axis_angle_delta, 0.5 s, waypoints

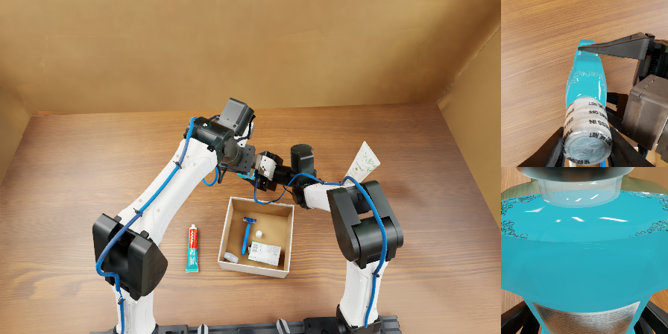R 451 -27 89, 44 84 -34, 88 -31 38, 65. L 409 1 192, 31 -20 -93, -31 -95 10, 31. Camera 26 -2 854, 49 -3 -87, -5 -100 1

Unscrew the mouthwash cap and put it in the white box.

right position: -0.1 0.0 0.3; rotation: 0.48 -0.42 0.77 0.6; gripper: 2.5
left position: -0.2 0.7 3.1; rotation: -0.40 -0.22 0.89 3.9; gripper: 1.2
